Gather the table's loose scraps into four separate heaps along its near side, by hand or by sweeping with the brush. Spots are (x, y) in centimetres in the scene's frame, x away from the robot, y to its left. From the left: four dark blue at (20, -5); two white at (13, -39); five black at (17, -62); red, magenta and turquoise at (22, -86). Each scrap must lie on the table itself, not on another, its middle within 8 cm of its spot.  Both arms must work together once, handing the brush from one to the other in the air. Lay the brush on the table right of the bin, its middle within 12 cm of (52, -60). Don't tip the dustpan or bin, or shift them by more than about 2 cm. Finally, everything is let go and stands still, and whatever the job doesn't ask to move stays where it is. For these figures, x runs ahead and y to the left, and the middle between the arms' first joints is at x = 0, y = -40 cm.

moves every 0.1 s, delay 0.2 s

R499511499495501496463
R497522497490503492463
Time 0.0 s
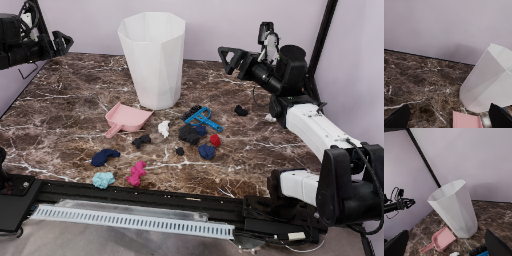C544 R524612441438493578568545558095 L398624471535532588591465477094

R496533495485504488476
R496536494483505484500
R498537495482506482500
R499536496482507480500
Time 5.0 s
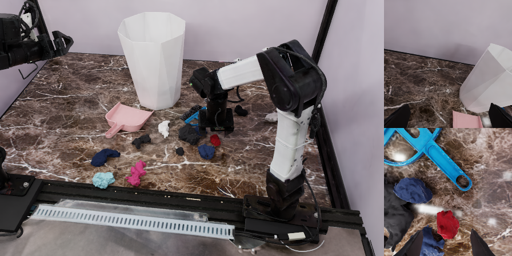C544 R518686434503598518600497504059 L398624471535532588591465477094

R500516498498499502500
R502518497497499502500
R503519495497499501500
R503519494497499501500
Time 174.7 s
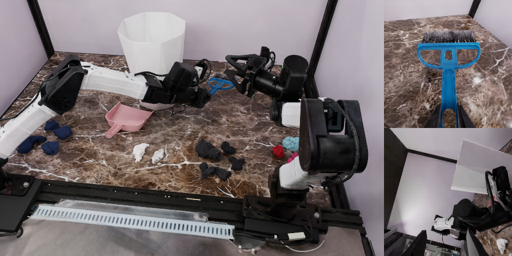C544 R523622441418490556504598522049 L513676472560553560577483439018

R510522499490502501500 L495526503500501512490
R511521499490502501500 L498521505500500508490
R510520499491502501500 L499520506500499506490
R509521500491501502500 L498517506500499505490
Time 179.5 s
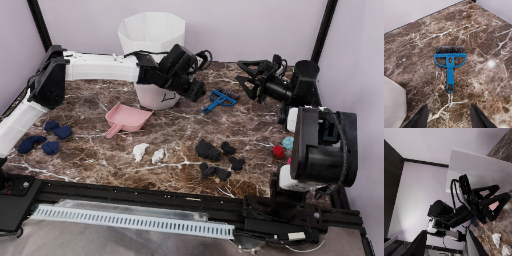C544 R530626440421494561503599513049 L505664466550564559576501435050

L501504501
L500505500
L500505500
L500505500
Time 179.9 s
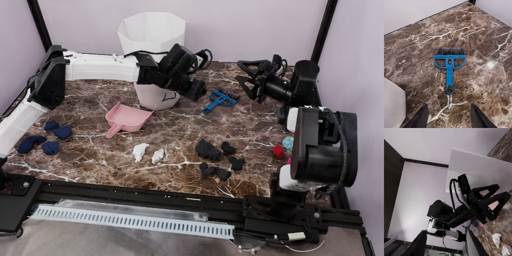C544 R530626440421494561503599513049 L505663466550563559576501435050

L500505500
L500505500
L500504500
L500504500
L500504500
L500504500
L500504500
L500504500
L500504500
L500504500
L500504500
L500502500
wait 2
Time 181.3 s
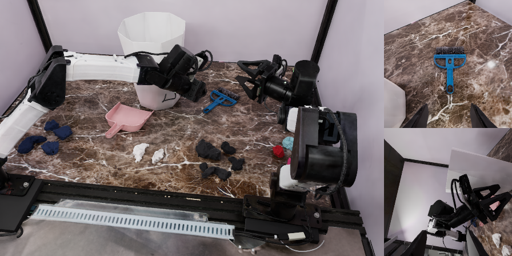C544 R530626440421494561503599513049 L505664466550564559576501435050

hold
hold
hold
hold
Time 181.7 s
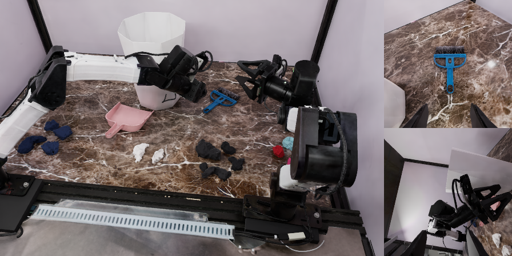C544 R530626440421494561503599513049 L505665466550564559576501435050

done
